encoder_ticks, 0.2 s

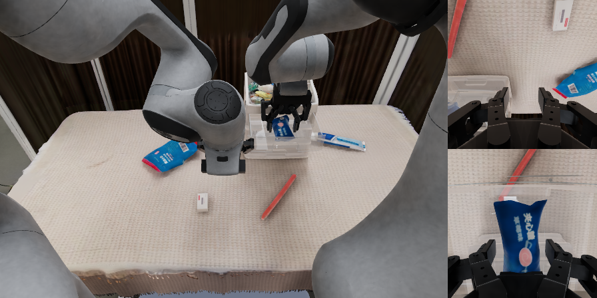R joints 7 9 2 -130 0 138 144, 528 -168 156, 0 0 -100, 0 100 0, 63. L joints -41 -7 9 -153 80 161 29, 401 -8 175, 57 -1 -82, 0 100 0, 40. Camera -153 -36 675, 75 5 -66, 4 -100 -3
2123,2148,2073,573,2044,3623,3686,63,1583,1964,2152,306,2962,3882,2376,40

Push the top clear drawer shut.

2121,2133,2074,580,2045,3600,3685,64,1583,1964,2152,306,2962,3882,2376,40
